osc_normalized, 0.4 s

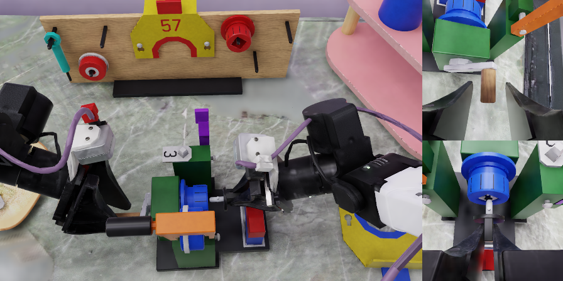R 254 -41 109, -1 91 -41, 99 6 11, 10. L 215 129 141, -12 -88 -45, -94 -5 35, 44. Camera 5 -10 706, 51 1 -86, 1 -100 -1

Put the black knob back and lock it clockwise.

[-0.003, 0.034, 0.007, 0.000, 0.000, 0.000, 1.00, 0.000, 0.000, 0.000, 0.000, 0.000, 0.000, -0.01]
